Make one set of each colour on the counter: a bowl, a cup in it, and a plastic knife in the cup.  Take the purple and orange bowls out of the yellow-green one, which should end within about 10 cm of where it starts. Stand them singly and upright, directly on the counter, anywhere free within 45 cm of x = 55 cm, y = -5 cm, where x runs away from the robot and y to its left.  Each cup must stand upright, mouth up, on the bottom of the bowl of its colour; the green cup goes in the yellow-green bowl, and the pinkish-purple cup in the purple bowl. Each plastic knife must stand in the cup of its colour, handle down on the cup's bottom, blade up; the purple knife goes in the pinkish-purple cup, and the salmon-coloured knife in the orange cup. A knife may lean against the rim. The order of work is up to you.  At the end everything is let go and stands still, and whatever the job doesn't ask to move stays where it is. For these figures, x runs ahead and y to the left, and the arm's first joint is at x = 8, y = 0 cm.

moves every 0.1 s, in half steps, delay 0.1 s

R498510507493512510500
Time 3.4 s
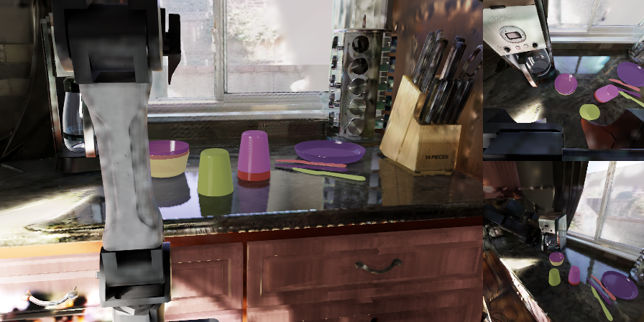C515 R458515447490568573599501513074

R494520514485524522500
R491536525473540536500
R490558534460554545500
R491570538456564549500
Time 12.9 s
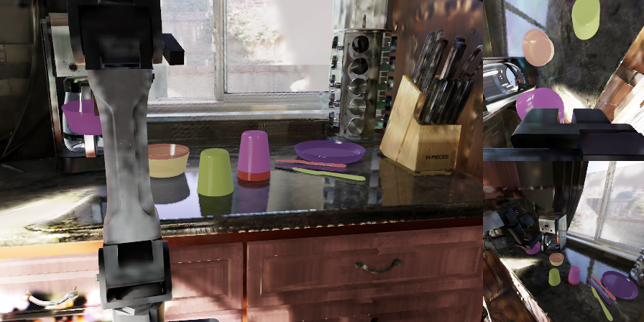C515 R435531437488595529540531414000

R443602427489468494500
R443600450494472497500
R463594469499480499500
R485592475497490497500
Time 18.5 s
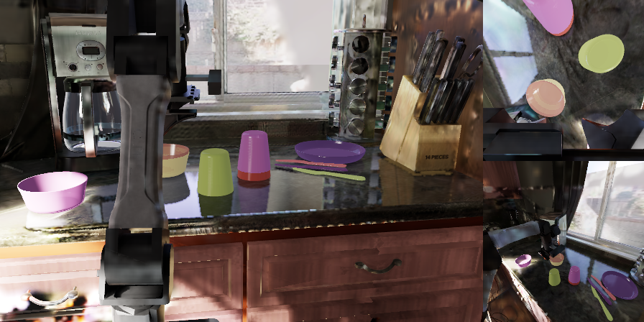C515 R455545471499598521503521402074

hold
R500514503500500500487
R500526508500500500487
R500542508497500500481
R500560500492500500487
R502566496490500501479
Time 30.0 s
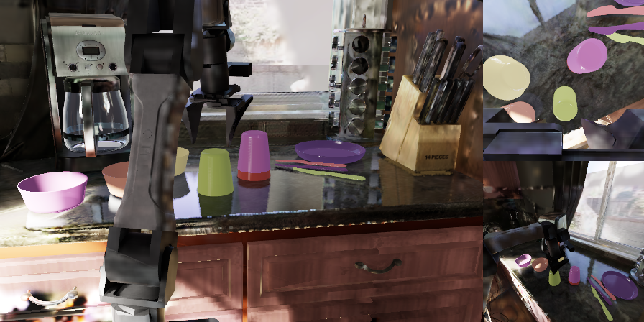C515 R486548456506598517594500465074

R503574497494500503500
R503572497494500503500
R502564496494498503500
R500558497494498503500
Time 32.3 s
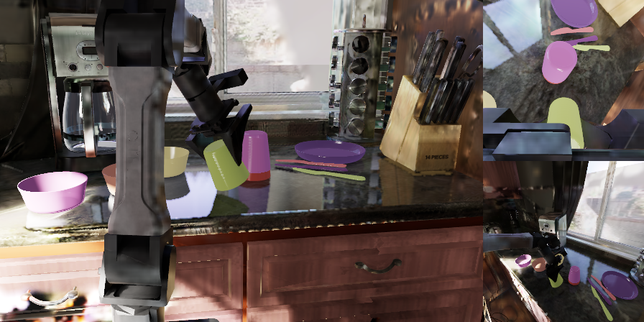C515 R494557455550581530575476439066

R540458446567556443500
R539466436571556448500
R533484426568552453500
R527498420565548459500
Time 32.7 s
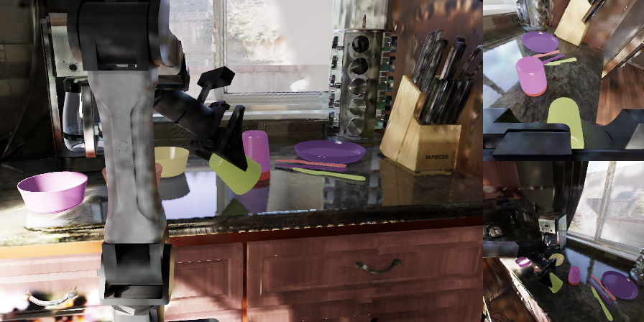C515 R499557448577552536551482416066

R509508440546534471500
R495518456526522484500
R481522477513510493500
R474528483508504500500
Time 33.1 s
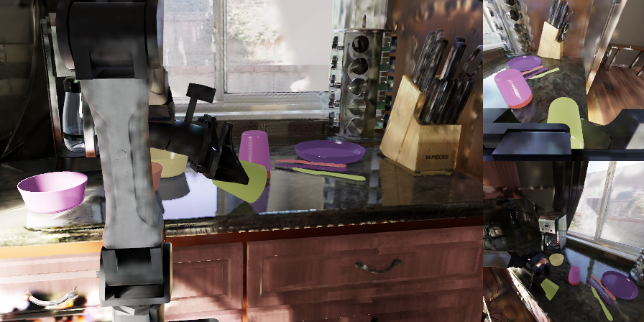C515 R501559440590531531534496406067

R468532486
R467536487
R473532492501498507500
R482526498502498509500
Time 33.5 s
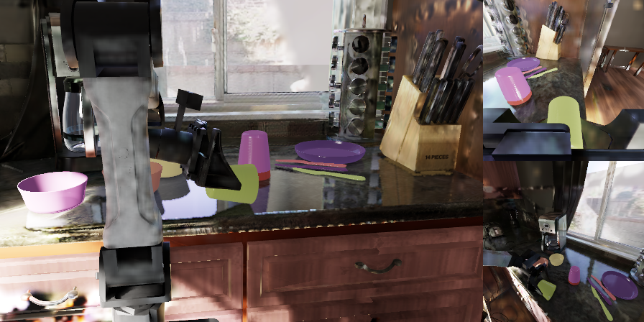C515 R497561437591527530532496405067

R486518499502498509500
R489514500501496507500
R489514500500496506508
R487512501500496506508
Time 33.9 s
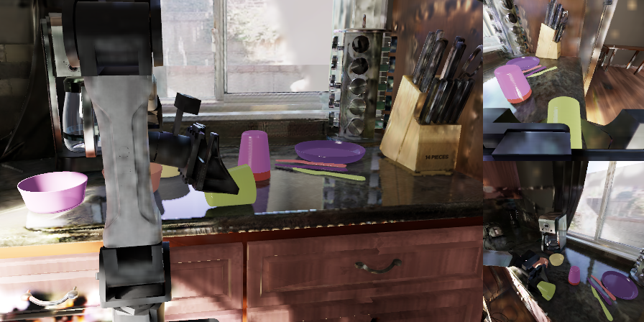C515 R497562437591528530532497405068

R490506504500498506506
R494500503
R497496506
R498492507
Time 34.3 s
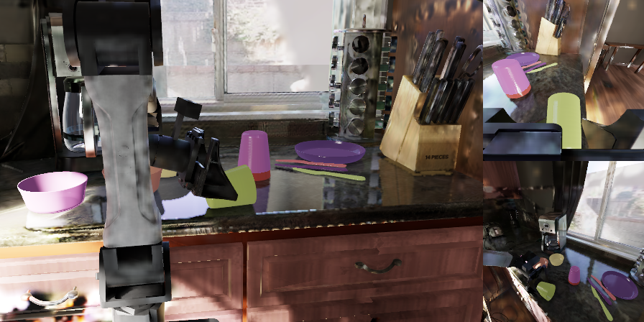C515 R496565436590531530533497406075

R500488506498500515500
R500482506492500532500
R498472513489500556500
R498462521490502572500
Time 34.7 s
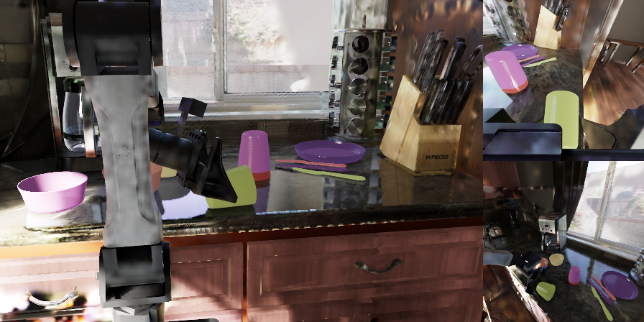C515 R496565434587541527533491406075

R492464524488502582500
R486472524485498584500
R484486523482494587500
R482498519478492588500
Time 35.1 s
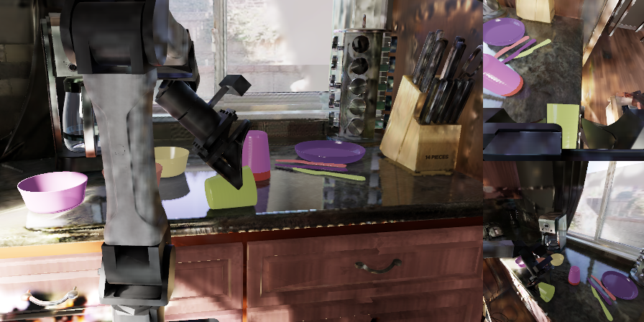C515 R498559435566574515529494404075

R482500519481490591500
R486496524487490591500
R491498525489492589500
R492498527490492586500
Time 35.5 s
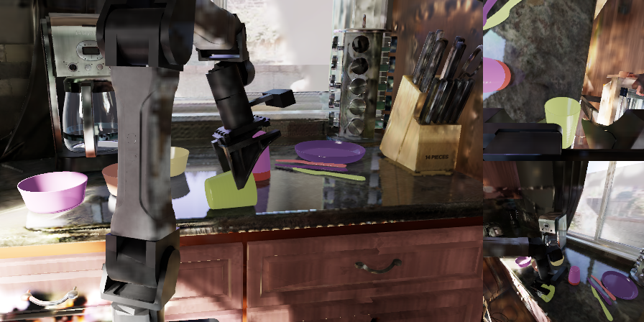C515 R498560435526597499528492404075

R493498525493490572500
R495496524498492559500
R496492520506492536500
R501490518511494517500
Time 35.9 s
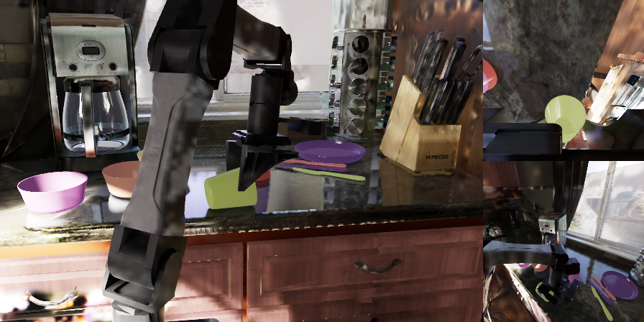C515 R498562437489599489530493405075

R504488513510494507500
R508488509508496503500
R510492505504496502500
R511494503
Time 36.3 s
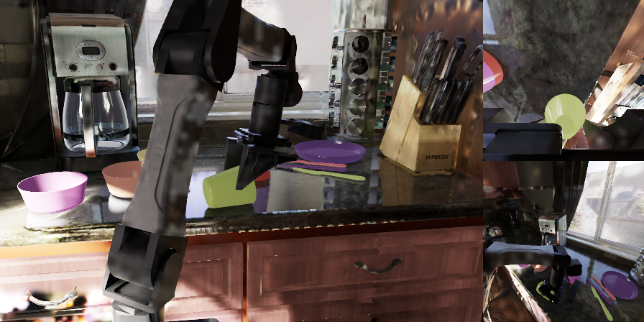C515 R497561438483598492532498405075

R510496502
R508500500
R504500499
hold
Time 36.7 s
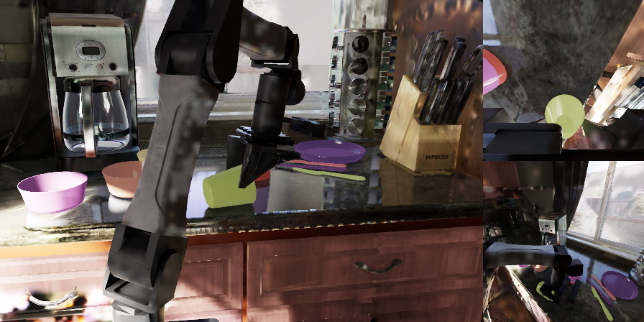C515 R498560438483598493533499406075

hold
hold
R500500500500500500495
R500500500500500500495
R500500500500500500490
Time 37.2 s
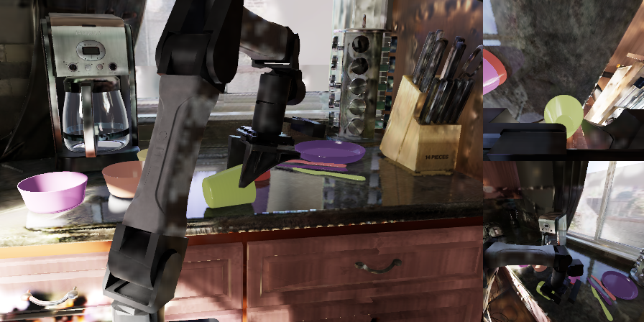C515 R498560438483598493533499406070

R500500500500500500490
R500500500500500500490
R500500500500500500490
R500500500500500500495
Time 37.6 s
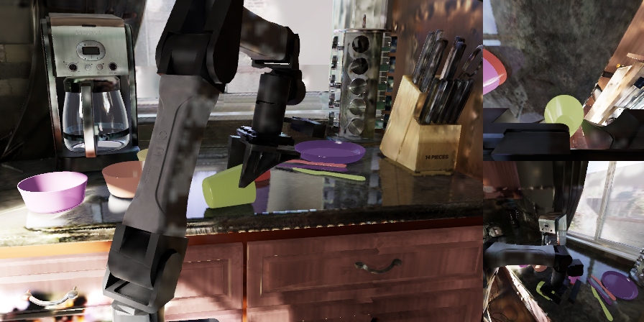C515 R498560438483598493533499406067

R500500500500500500495
R501476501506500483495
R501452501514500468505
R504404504531502460500
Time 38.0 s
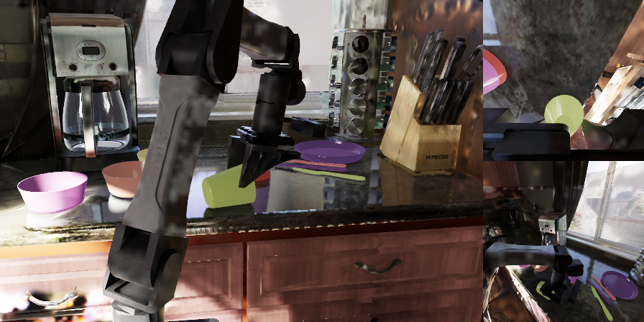C515 R498560438484598493534498406067

R503356506548504455500
R493340510560492456500
R481346515561480454500
R460378518550460454500
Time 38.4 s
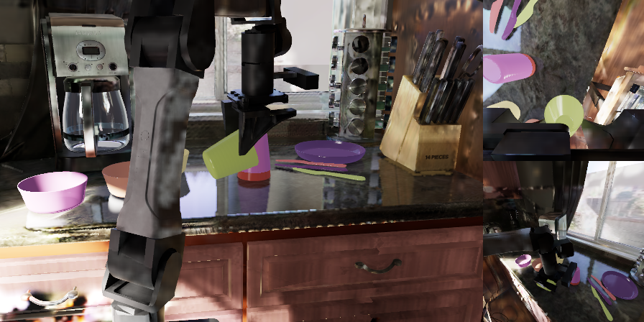C515 R498541440504599516537513408067

R447408519539446451500
R445440537533440448500
R449460548532440446500
R448488567532446446500
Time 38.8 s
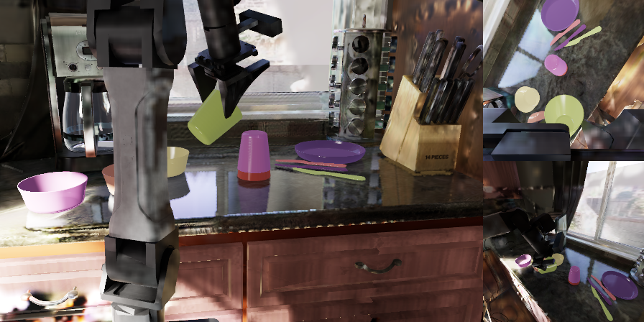C515 R488527448517588545565524428067

R449512580530450447500
R444528590530456450500
R441536587532460452500
R436540578533466456500
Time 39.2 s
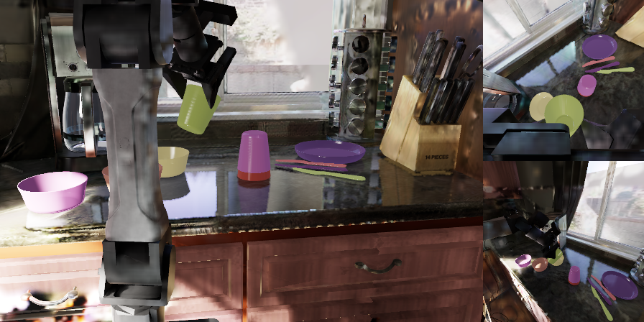C515 R477527468520568570588519456067

R434544567531472460500
R432548550530476464500
R431552540530480467500
R440556520522486471500
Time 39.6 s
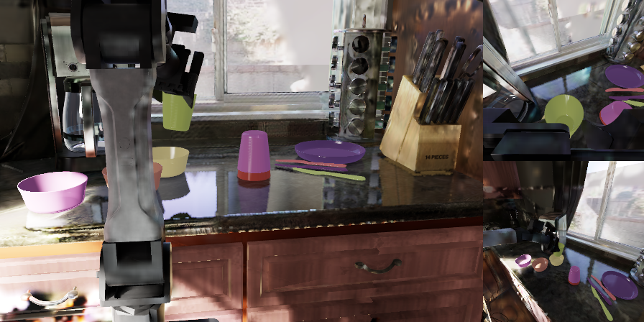C515 R464530484515543589597512478067

R452558507517490474500
R477550496505496482500
R495540488496500487500
R502528487496502493500
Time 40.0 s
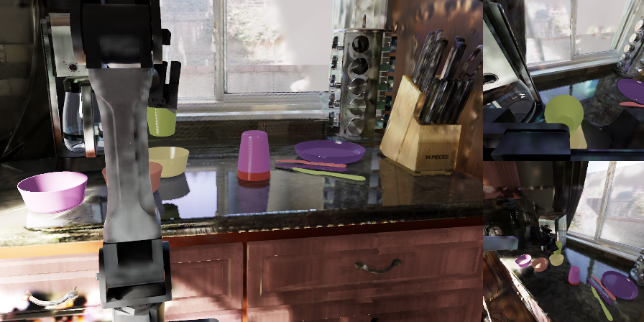C515 R455535488511530595599504487067

R505522487497504494500
R503522489
R502522487
R502516490
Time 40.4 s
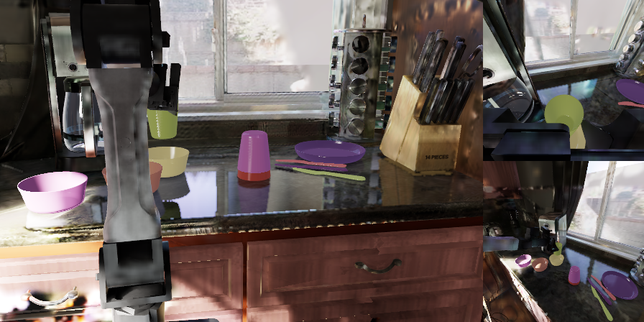C515 R456536487513531594599502486067

R499506493
R497496497
R499494499
R499494499
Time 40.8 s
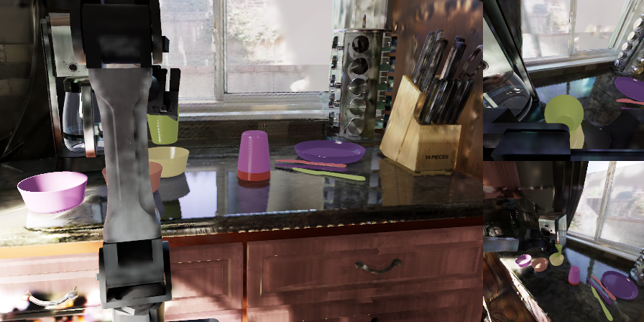C515 R456539486514532594599501485067

R499494499
R499494499
R499494499
R501494499
R501494499
R501494499
R500494500
R500512500503500503490
R499530499505500506490
R499554496504500507490
R499570496501498507490
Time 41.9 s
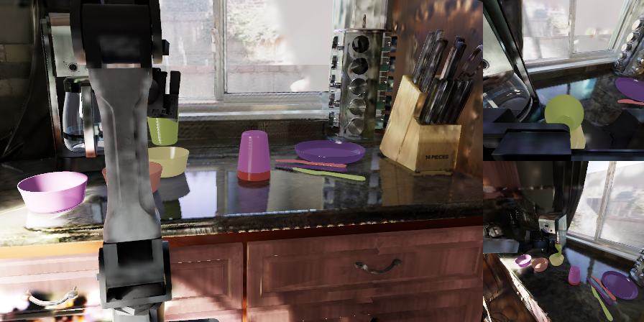C515 R456540487514528595599502485067

R496574498498498507490
R496582501495498507490
R497578503493500504490
R497578503489498502490
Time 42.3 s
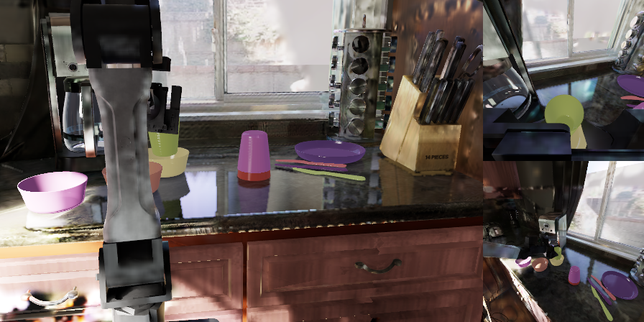C515 R456547486514524596599505485067

R497560503490498504490
R496542504493498504490
R496532504493498504490
R497532506493498504490
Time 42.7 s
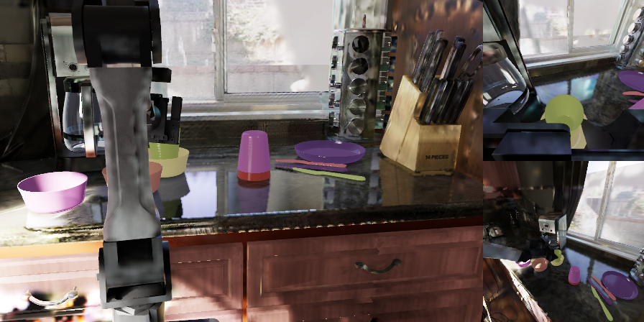C515 R456552485514525596599505485067

R497532506493498504514
R496532504493498504509
R498528504494500503507
R500516503
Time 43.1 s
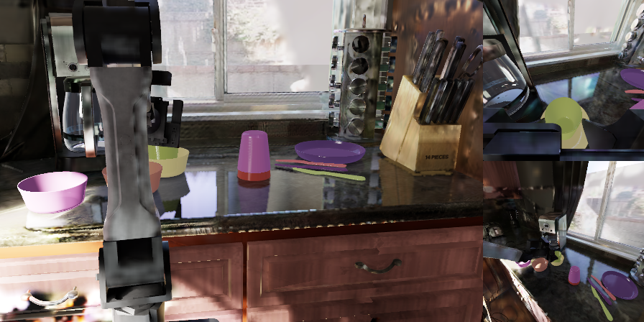C515 R455554486513527595599505485075

R501508501
hold
hold
hold
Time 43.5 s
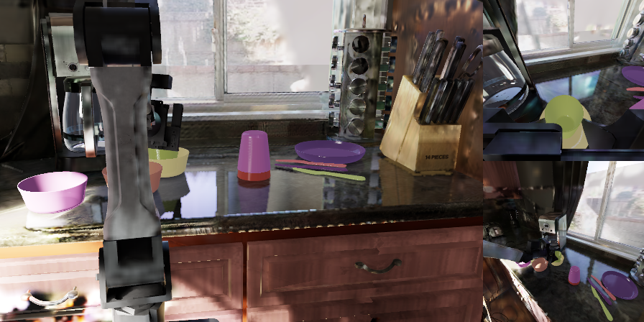C515 R455556486513528595599506485075

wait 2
R499490484
R496480469
R492454447
R487418433
R491374435506500500500
R504356439504502499500
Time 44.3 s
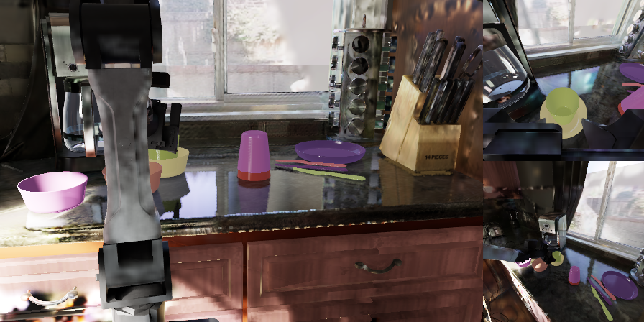C515 R455554477512534593599504486075

R527350461497506497500
R542332483497508497500
R568348497489510497500
R588376501480510496500
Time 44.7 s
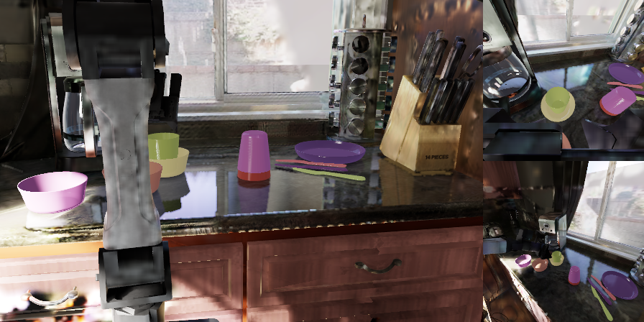C515 R459539469516547587599498483075

R604428510467508500500
R613480519453506502500
R620522520446504509500
R621532525447502516500
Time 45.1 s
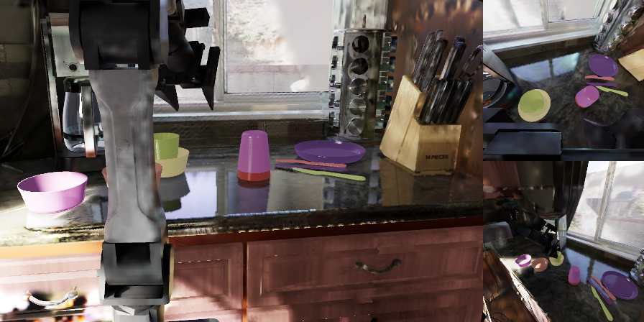C515 R480532468525569568596493472075

R611530528458500522500
R599528534468500524500
R570522531482496519500
R548516529491494514500
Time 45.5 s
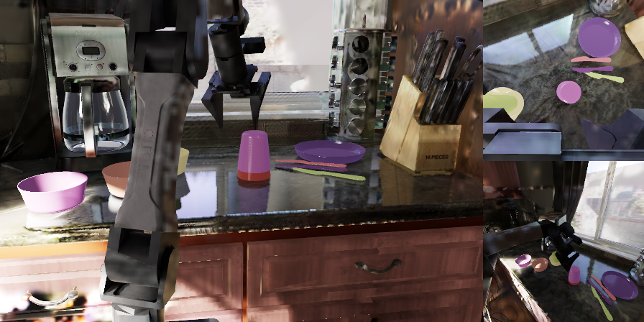C515 R502542470519589541594496466075

R516498518500492508500
R502482514506490503500
R494476508506492500500
R495476507506492497500
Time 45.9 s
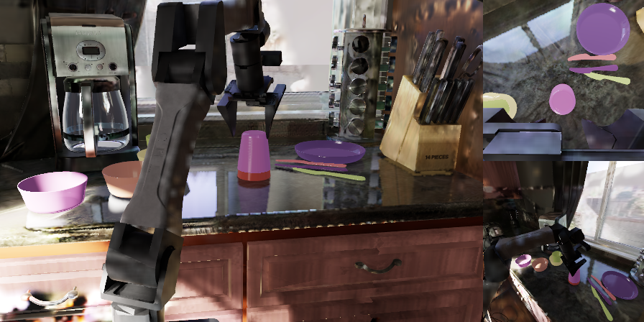C515 R506546472513592537594500467075

R497484506504494499500
R497486503503494497500
R497486503
R497490503
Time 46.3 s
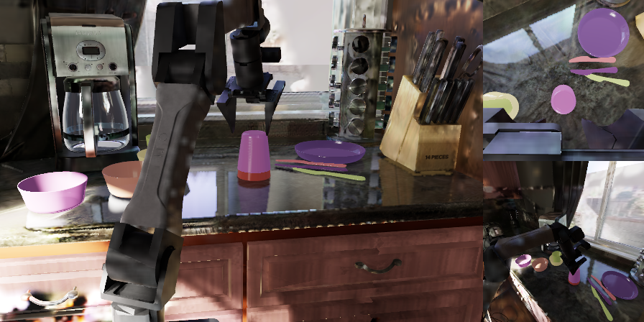C515 R506544473513591539595500468075

R497494500
R497496500
hold
hold
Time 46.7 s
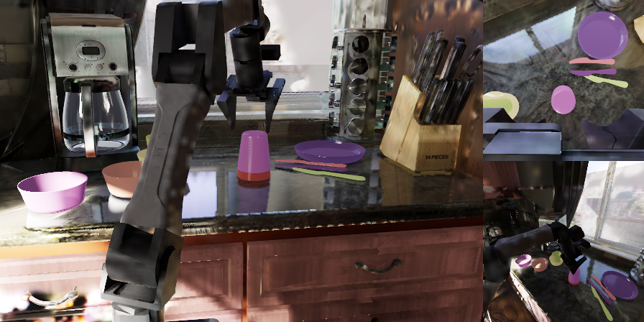C515 R506543473513591539595500469075

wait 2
R500516508
R502532517499500501500
R503554524
R503576527491500502500
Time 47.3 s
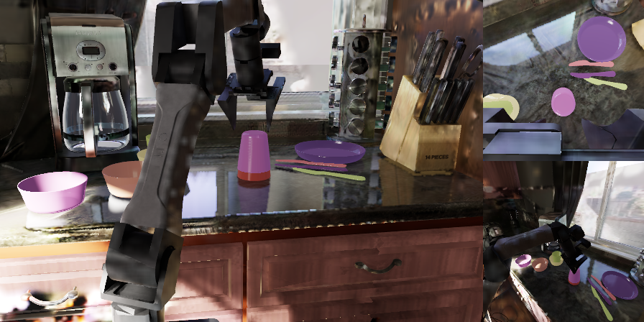C515 R507543475514590542595500469075

R502590526488500505500
R501594521487500504500
R501582516490500504500
R500570511491500502500
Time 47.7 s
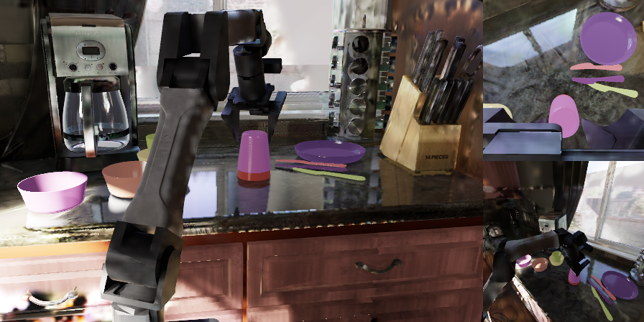C515 R508552480514590541595500470075

R498552504491500502500
R496542498491500502500
R496536496491500502500
R496530496494500503500
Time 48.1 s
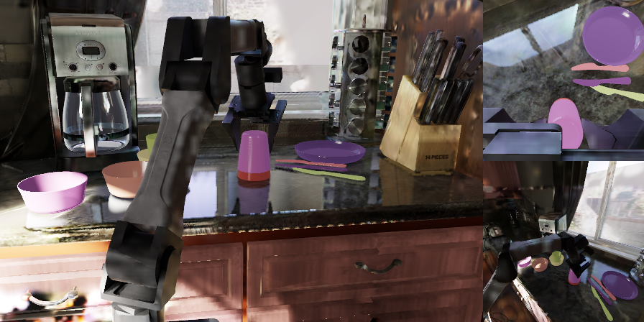C515 R508556482513590541595500470075

R496530496494500503489
R496530496494500503489
R496524493494500503500
R496524493494502503500
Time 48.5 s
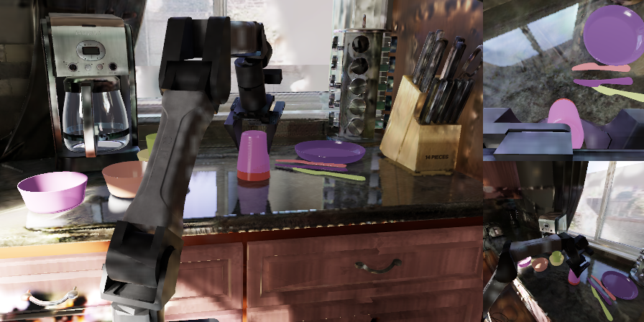C515 R508557482513590541595500470066

R497522494494502503500
R499488499496500501500
R501452504500500500500
R501420507510500496500
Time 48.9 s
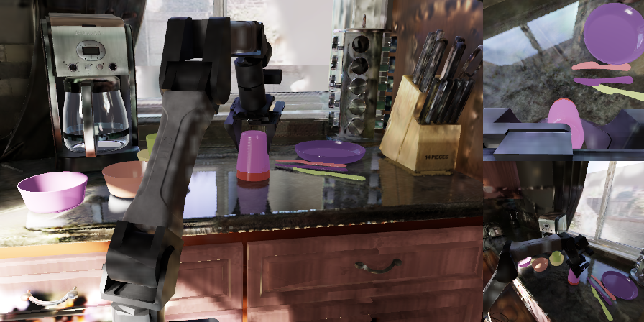C515 R508557481512592538595500470066

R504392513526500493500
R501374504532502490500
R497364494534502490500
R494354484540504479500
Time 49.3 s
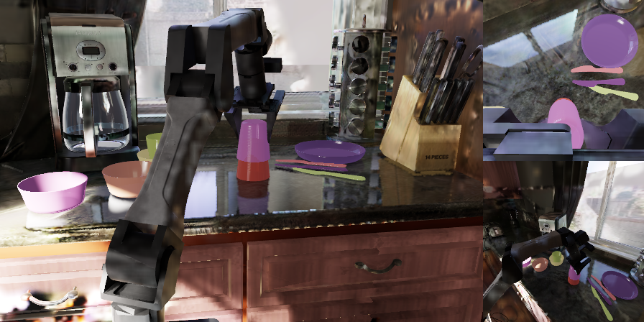C515 R508550482513590541595500470066

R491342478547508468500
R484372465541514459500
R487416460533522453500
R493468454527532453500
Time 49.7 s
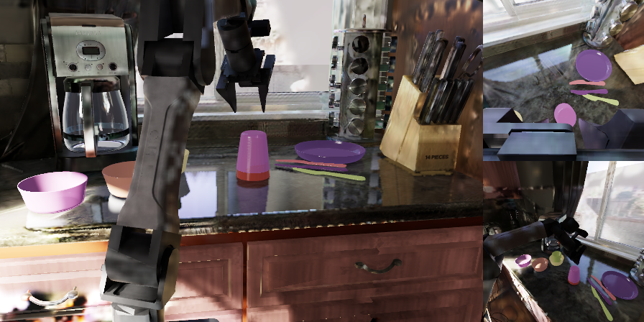C515 R505533483526575561595493469063

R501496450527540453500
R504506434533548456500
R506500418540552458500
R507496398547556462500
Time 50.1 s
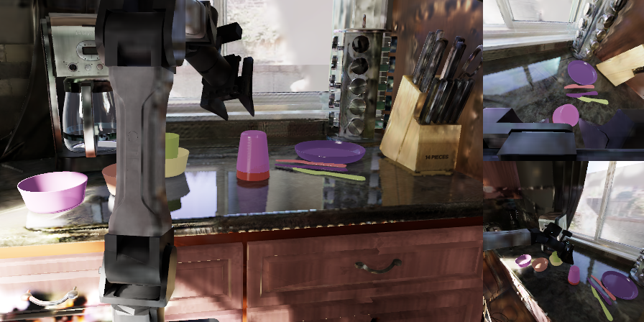C515 R500538479549555568587478455063

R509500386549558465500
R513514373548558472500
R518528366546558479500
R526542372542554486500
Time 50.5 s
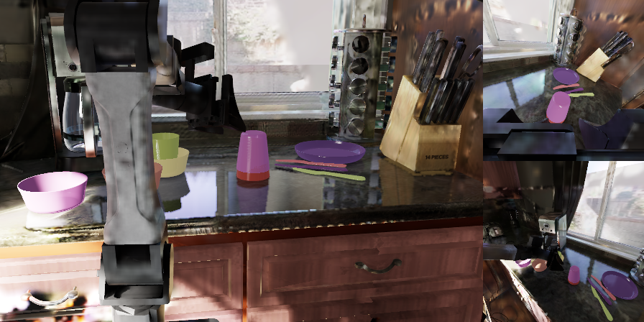C515 R497544466570526566571480432063

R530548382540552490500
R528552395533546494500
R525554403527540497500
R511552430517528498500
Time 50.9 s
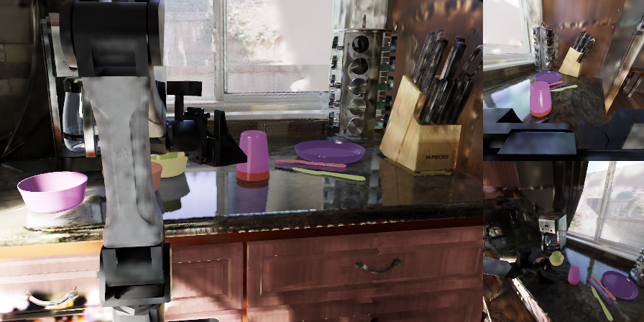C515 R499553451584508554554494416063

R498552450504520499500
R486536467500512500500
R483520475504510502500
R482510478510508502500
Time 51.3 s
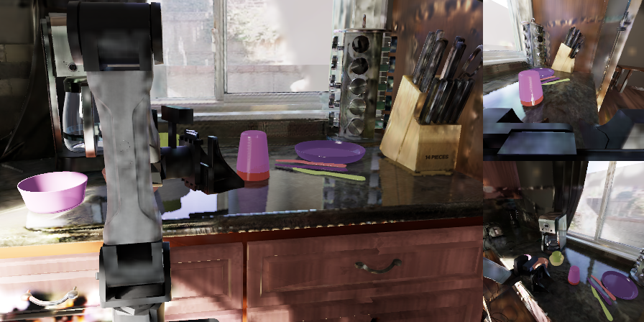C515 R498562444587507548549494413063

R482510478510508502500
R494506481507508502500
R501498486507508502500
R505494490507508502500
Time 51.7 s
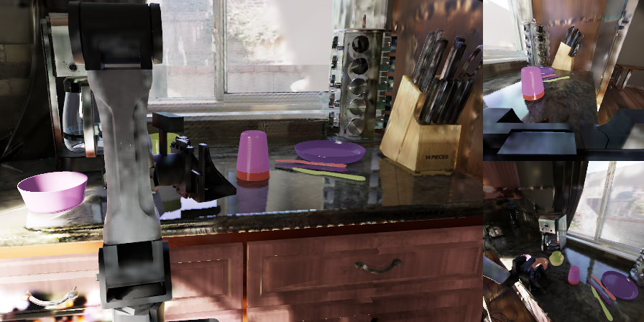C515 R495564442588506548548495413063

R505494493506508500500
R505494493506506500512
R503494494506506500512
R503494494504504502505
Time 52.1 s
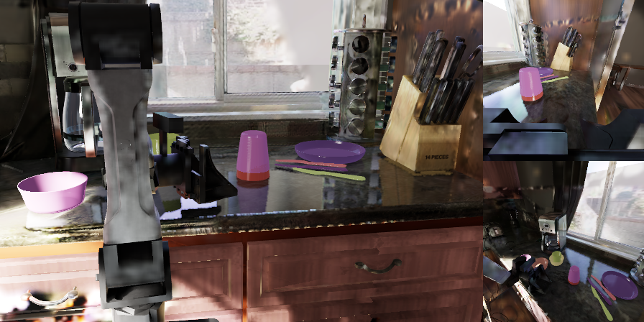C515 R495564441588505546547496412072

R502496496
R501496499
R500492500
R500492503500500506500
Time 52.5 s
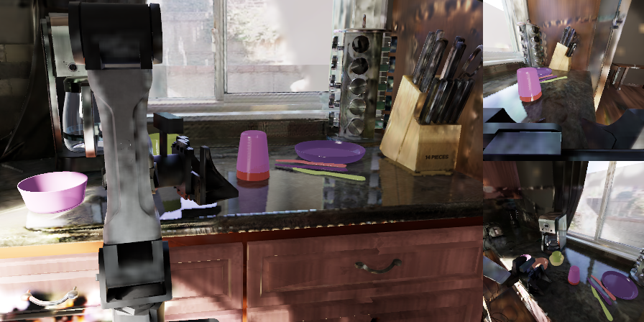C515 R495565441589505545545497411075

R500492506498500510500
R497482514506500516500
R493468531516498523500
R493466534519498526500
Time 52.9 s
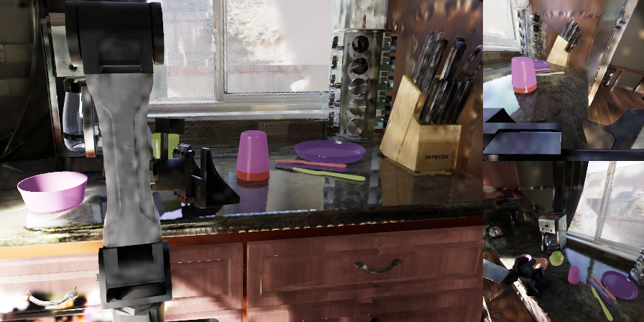C515 R496567437590512543544485412075

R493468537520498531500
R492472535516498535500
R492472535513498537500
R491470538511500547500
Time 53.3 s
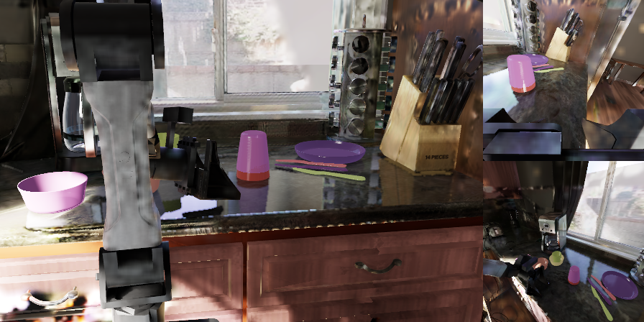C515 R496565436589523541544485412075

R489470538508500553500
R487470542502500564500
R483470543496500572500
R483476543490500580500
